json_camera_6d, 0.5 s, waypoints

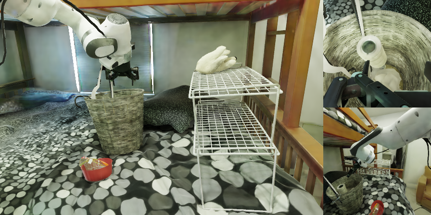R -179 -110 1052, -8 57 82, 100 -1 10, 83. Camera 506, -2 -95 -30
{"arm": {"position": [-0.179, -0.110, 1.052], "rotation": [-0.065, -0.822, 0.566, 0.995, -0.011, 0.099], "gripper": 0.083}}

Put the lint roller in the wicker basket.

{"arm": {"position": [-0.181, -0.113, 1.046], "rotation": [-0.084, -0.819, 0.567, 0.993, -0.021, 0.116], "gripper": 0.082}}
